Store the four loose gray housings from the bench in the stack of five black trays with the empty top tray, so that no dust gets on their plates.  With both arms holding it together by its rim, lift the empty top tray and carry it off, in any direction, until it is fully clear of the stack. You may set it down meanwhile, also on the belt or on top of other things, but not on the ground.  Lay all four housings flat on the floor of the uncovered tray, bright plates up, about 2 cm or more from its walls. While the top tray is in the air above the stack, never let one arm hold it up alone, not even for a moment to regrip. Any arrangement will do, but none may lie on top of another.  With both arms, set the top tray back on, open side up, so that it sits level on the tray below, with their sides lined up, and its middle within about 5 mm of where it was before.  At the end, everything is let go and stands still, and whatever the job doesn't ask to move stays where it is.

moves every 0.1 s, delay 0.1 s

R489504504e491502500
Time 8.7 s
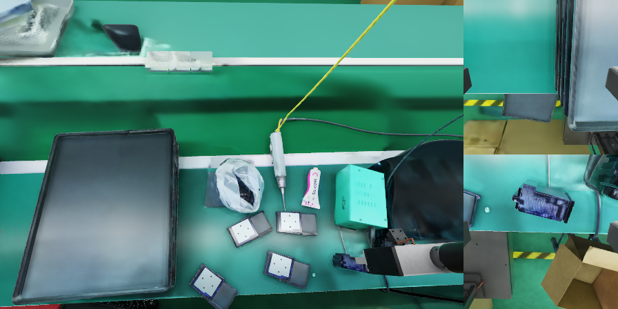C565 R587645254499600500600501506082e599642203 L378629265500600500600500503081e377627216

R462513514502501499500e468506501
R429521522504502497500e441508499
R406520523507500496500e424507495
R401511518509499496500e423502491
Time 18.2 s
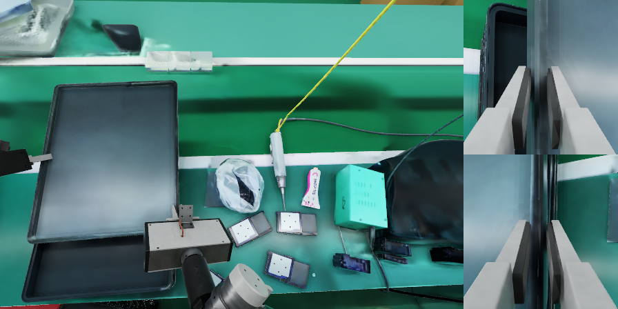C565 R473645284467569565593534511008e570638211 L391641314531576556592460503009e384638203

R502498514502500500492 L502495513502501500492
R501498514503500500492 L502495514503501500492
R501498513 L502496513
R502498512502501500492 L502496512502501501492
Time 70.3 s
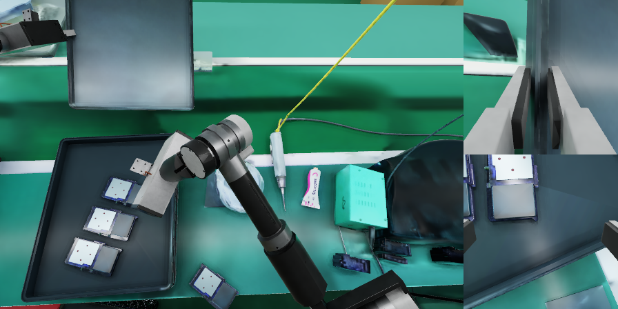C565 R458638297453586521536497593076e551615227 L397616392530552580593466487009e381581242

R543527496505511503500e545539479
R542530486504510503500e548539473
R542532475504509503500e551538467
R540532465504508503500e553536461
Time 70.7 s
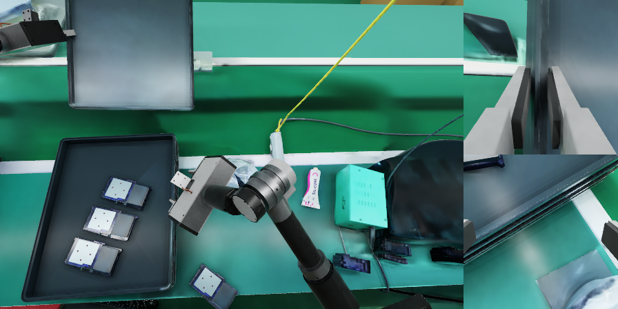C565 R476649295453581535551492586076e570631218 L397616392530552580593466487009e381581242

R536531454503506503500e553532457
R531529445502504503500e552527454
R526526439501503503500e549520454
R523522433500501503500e548515453
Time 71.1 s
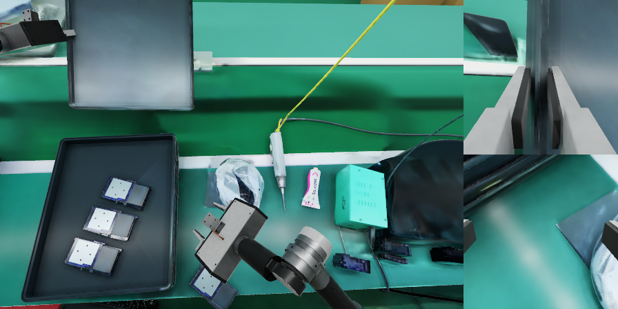C565 R491662272452576543559492580076e595644199 L397616392530552580593466487009e381581242

R519519433499500503500e543510455
R514514434498499504500e538506458
R511510439498498503500e533502464
R510506451498499502500e526500472
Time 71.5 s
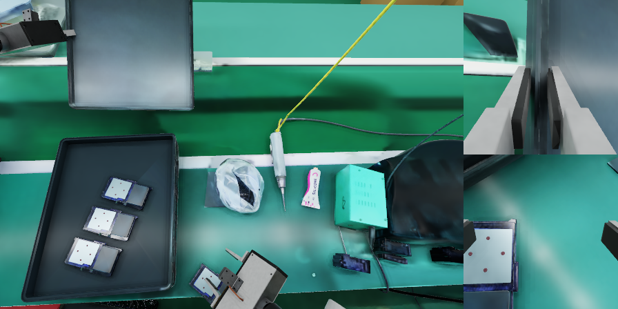C565 R498667245447574541559497581076e612648183 L397616392530552580593466487009e381581242

R506503463498499502500e518499479
R503502478e511499488
R502502492e504499495
hold
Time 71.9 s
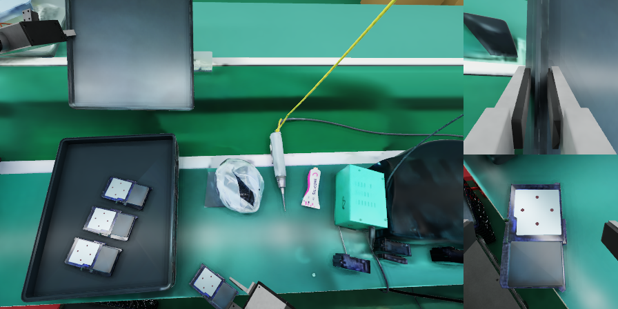C565 R500668234445574539558500582076e618648177 L397616392530552580593466487009e381581242

hold
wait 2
R500506500
R499512500
R499514499
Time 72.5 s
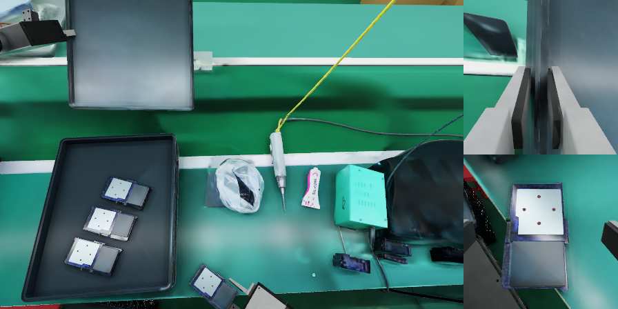C565 R500670234444573539558500581076e619648175 L397616392530552580593466487009e381581242

R500514499499499500500
R500514499
R500514500e498503487
R500514499e497504486
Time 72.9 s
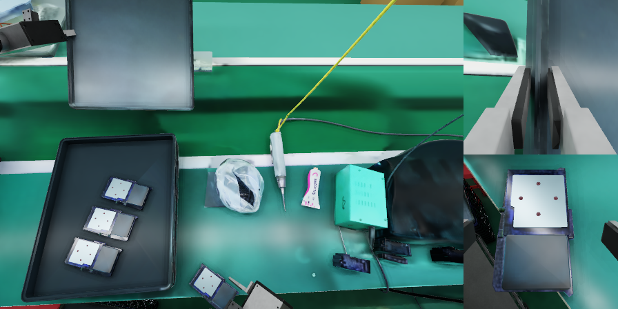C565 R500676233444574538557501582076e620648173 L397616392530552580593466487009e381581242

R500514499
R500514499
R500514500
R501511499
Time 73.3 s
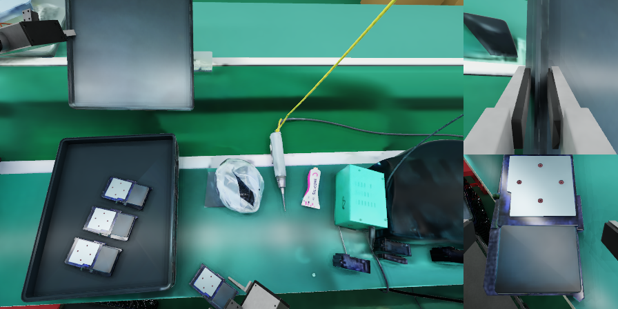C565 R499681234444573538557501582076e620649169 L397616392530552580593466487009e381581242

R501507499
R500505500e496503491
R500503500500499500460e496503492
R499501499500499500460
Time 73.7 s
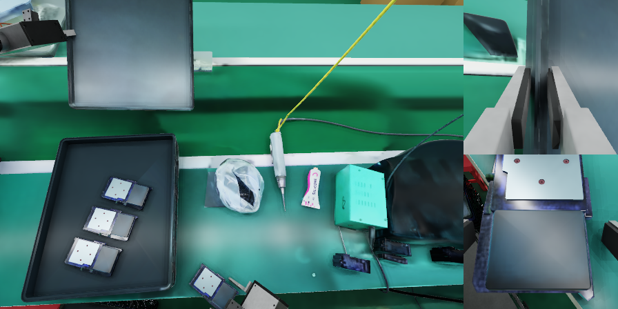C565 R500684233444574538556500583064e620649167 L397616392530552580593466487009e381581242

R500500500500500500460
R500500500500500500460
R500500500500500500460
R500494502
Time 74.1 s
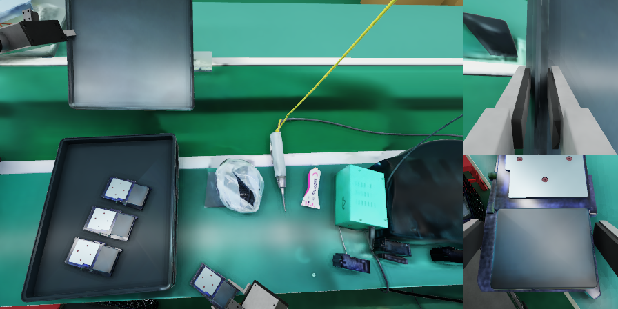C565 R500684233444574538556500583064e619650166 L397616392530552580593466487009e381581242

R499489505
R499487506
R499486506
R499488505
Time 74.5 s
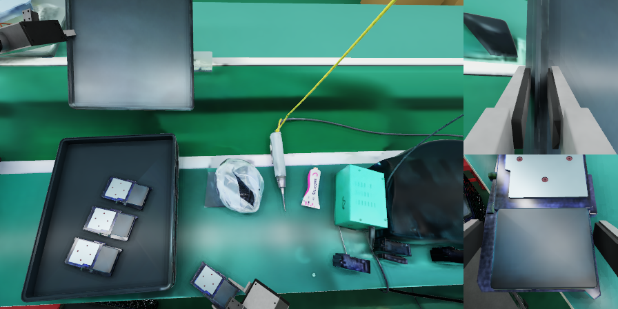C565 R500681235445575537557501582064e618650168 L397616392530552580593466487009e381581242

R499489505
R499488506e493502501
R499486507e492503501
R499487506
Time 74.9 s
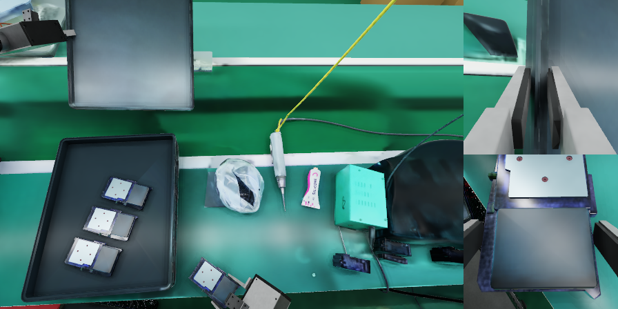C565 R500676237445575537557501582064e616650171 L397616392530552580593466487009e381581242

R499490504
R499489505
R500487506
R500486507
